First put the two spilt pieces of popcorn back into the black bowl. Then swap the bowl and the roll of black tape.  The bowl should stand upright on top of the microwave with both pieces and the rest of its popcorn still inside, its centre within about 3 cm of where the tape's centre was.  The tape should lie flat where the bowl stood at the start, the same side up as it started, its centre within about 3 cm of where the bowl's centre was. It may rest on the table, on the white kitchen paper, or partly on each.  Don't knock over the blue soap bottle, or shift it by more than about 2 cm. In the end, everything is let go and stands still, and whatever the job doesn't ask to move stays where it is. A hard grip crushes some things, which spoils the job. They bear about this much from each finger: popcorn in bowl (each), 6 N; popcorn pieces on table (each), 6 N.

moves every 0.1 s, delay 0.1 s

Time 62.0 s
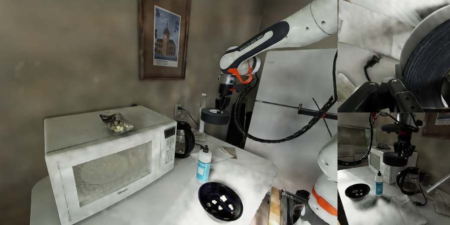C518 R578561441495600503426499433042e620463330

R523531498
R518524498
R516528499
R514531501
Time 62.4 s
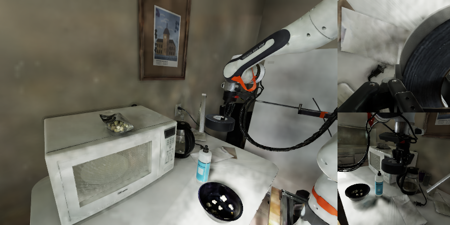C518 R585570440495600504426499433042e621463330

R514538503
R511531503
R512534503
R512536504
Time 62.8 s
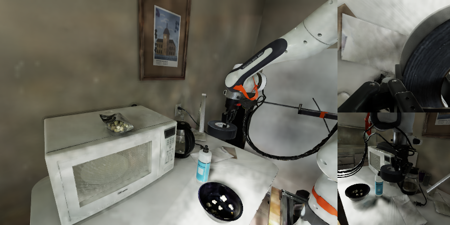C518 R589581439495600504426499433042e620463333

R513540504
R510531504
R511534503
R511535504
